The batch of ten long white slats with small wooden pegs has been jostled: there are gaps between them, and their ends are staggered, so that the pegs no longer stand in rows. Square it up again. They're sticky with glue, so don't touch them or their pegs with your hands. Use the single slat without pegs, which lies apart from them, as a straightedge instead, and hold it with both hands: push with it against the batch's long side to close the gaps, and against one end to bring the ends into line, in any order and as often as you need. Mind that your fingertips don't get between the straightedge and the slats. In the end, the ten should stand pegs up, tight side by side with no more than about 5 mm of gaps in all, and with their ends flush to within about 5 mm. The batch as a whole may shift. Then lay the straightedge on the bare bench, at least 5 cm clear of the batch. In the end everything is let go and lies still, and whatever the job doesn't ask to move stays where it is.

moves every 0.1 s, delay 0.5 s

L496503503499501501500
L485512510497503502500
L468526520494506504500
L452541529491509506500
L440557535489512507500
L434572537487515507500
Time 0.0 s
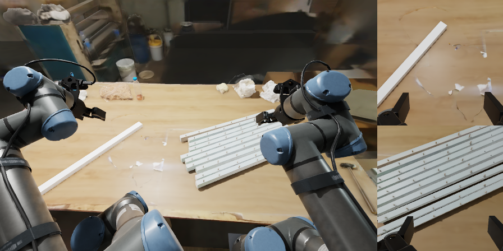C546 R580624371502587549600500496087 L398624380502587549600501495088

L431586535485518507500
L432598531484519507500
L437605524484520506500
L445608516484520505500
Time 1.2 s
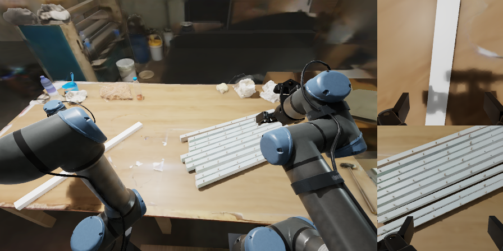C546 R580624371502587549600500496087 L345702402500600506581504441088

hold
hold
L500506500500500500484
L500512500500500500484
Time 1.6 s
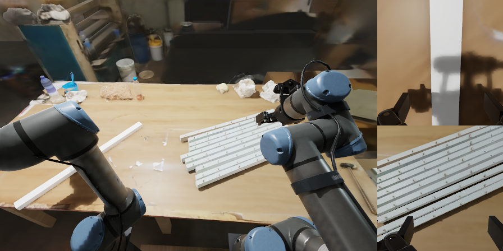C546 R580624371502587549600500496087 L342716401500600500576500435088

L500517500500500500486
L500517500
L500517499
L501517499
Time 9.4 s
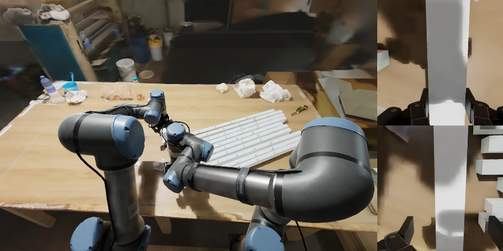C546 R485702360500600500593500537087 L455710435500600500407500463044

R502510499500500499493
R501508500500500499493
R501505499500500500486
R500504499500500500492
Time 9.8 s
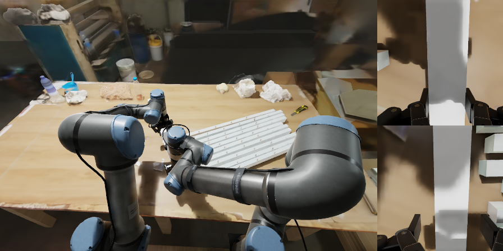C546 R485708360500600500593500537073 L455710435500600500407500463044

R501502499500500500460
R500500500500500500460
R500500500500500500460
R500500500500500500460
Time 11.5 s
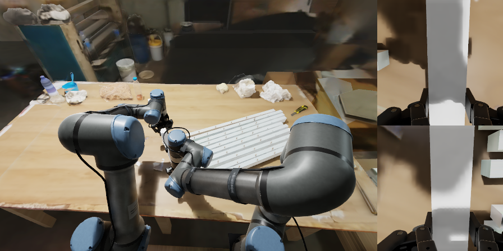C546 R486711360500600500593500537043 L456710435500600500407500463044

R503504501 L503507501
R503504501 L502506501
R503504501 L502506501
R502504501 L502505501
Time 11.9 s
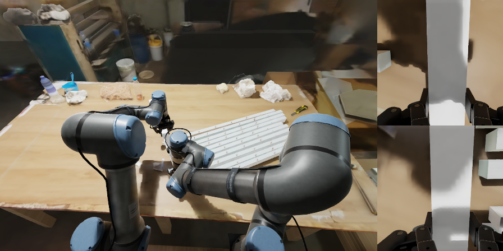C546 R487714361500600500593500537044 L457713435500600501407500463044

R502503501 L502505501
R502503501 L502505500
R502503501 L501505500
R502503501 L501505500
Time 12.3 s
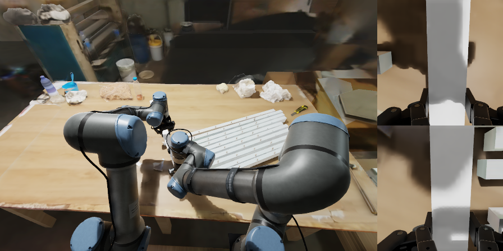C546 R488715361500600500593500537044 L458715436500600500407500463044

R502503500 L501505500
R502503500 L501505500
R502503500 L501505500
R502502501 L501504500
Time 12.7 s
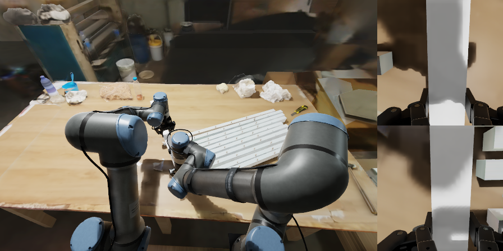C546 R489716361500600500593500537043 L459716436500600501407500463044

R502502501 L502504500
R502503501 L501504500
R502503501 L501505500
R502502501 L501505500
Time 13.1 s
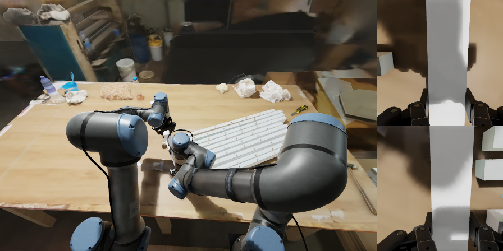C546 R489717362500600500593500537043 L459717436500600500407500463044

R501501500 L501504500
L500503500
hold
hold
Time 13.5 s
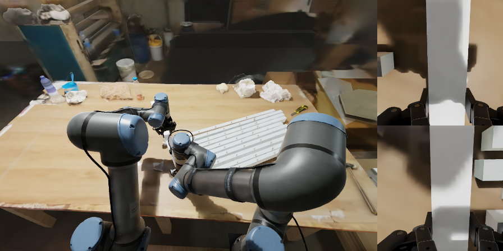C546 R490718362500600500593500537043 L460717436500600501407500463044

hold
hold
hold
hold
hold
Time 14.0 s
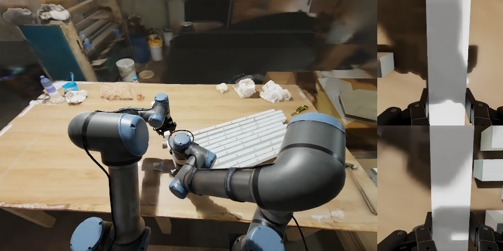C546 R490718362500600500593500537043 L460718436500600500407500463044

R506500503 L506500502
R512500505 L511500504
R516500506 L516500506
R516500506 L516500505
R516500506 L516500506
R514500505 L514500505
R514499505 L514500505
R515499505 L515499505
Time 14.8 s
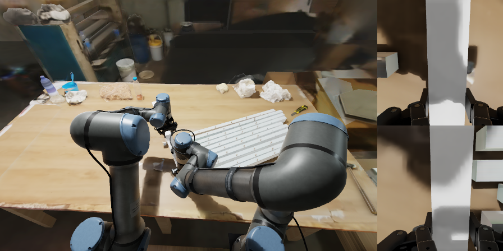C546 R492718363500600500593500537043 L462718437500600500407500463044

R517500506 L516499505
R516500506 L516500505
R516500506 L516500505
R515499505 L516500505
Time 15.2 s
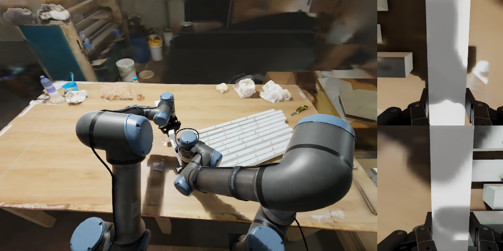C546 R498718365500600500593500537043 L468718440500600500407500463044

R514500504 L514500504
R511500503 L511500503
R510500503 L510500503
R510500503 L510500503
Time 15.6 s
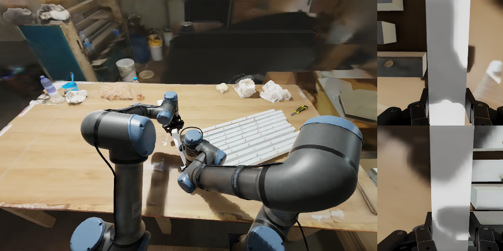C546 R503718367500600500593500537043 L473718442500600500407500463044

R510500504 L510500503
R509500503 L509499503
R509500503 L508499503
R508500502 L508499502
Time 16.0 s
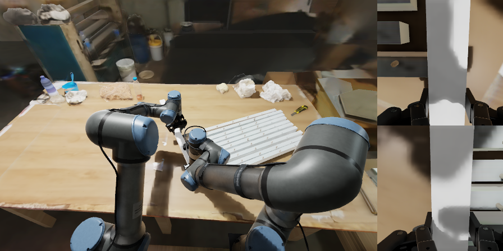C546 R507718369500600500593500537043 L477718443500600500407500463044

R508500502 L508500502
R507500502 L507500502
R507500502 L507500502
R506500502 L506500501
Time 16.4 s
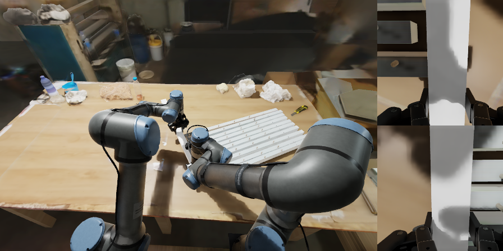C546 R510718370500600500593500537043 L480718445499600500407500463044

R505500501 L505500501
R505500501 L505500501
R505500501 L505499501
R505500501 L505499501
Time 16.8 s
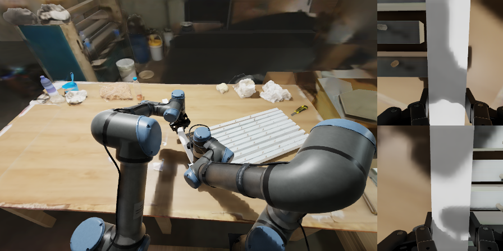C546 R512718371500600500593500537043 L482718445499600500407500463044

R504500501 L504499500
R504500501 L504500500
R504500501 L504500500
R505500501 L505500501
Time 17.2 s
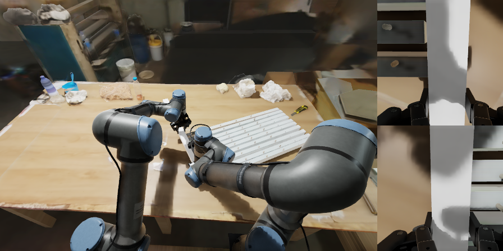C546 R513718371500600500593500537043 L483718446499600500407500463044

R505500501 L505500501
R505500501 L505500501
R504500501 L504500500
R504500501 L504499500
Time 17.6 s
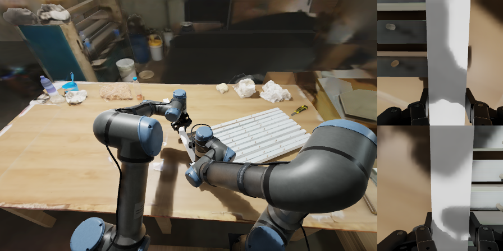C546 R514718372500600500593500537043 L484718446499600500407500463044

R504500501 L504499500
R504500500 L504499500
R503500500 L503500500
R502500500 L502500500
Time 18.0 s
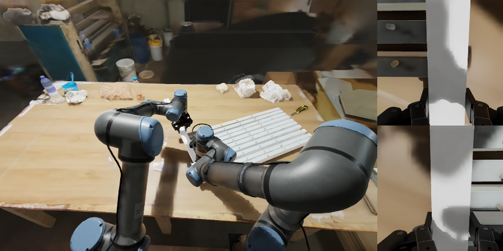C546 R515718372500600500593500537043 L485718447499600500407500463044

hold
hold
hold
hold
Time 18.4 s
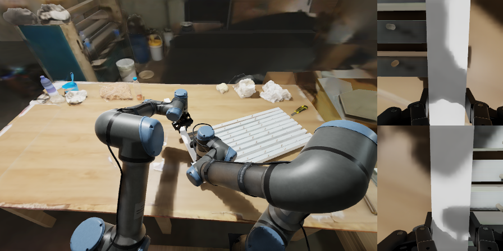C546 R516718372500600500593500537043 L486718447499600500407500463044

hold
R500479497500499499490 L497479496500499499490
R498459495500498499490 L493458492500498498490
R504462496501497498490 L495461491501496498490
R511483498501496499490 L501482493501496498490
R517498499501496498490 L506499494501495498490
R517499500501496499490 L507498494501496498490
R516499500501496498490 L506497494501495498490
R517499500501496498490 L507497494501496498490
